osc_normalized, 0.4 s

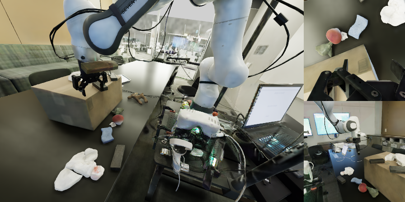R 573 220 324, 6 -3 -100, 31 95 -2, 87. Camera 193 565 595, 17 -83 -53, -95 -29 15

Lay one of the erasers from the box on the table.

[0.161, -0.253, 0.139, 0.005, 0.037, -0.087, -0.99]
